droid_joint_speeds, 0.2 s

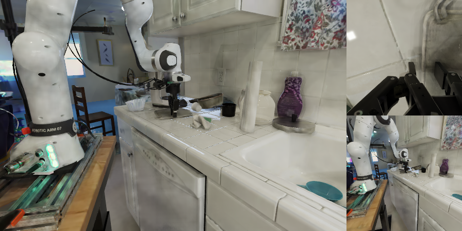R joints 21 21 15 -129 -13 149 41, 429 322 23, -1 -1 -100, -11 99 -1, 33. Camera 288 -620 284, 14 95 -27, 99 -15 -3

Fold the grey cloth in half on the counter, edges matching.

[0.01, 0.02, -0.01, -0.01, -0.01, 0.03, 0.01, 0.61]
